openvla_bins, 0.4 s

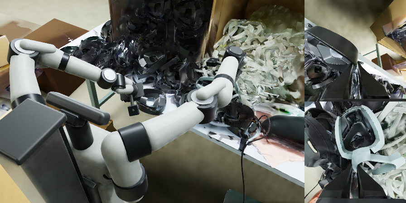R 309 -58 1099, -14 66 74, 64 -51 57, 11. L -73 -13 1157, 18 34 92, -97 19 12, 11. Camera 843, 0 -71 -70

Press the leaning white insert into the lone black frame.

124 120 117 131 117 109 0 129 124 132 127 138 141 0
